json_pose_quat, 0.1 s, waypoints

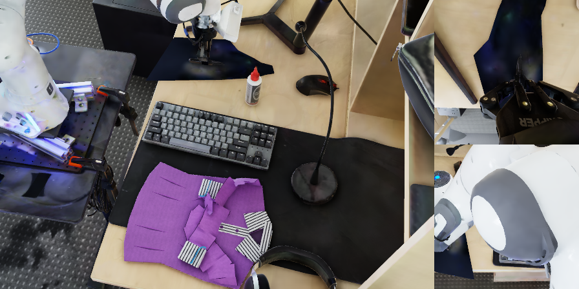R 420 281 21, 0 0 -100, 0 -100 0, 15. Camera 608 -701 1120, -8 52 -85, 99 16 1
{"arm": {"position": [0.420, 0.281, 0.021], "rotation": [0.002, 1.000, 0.001, 0.001], "gripper": 0.015}}

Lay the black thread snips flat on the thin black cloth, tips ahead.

{"arm": {"position": [0.418, 0.281, 0.022], "rotation": [0.004, 1.000, 0.000, -0.001], "gripper": 0.014}}
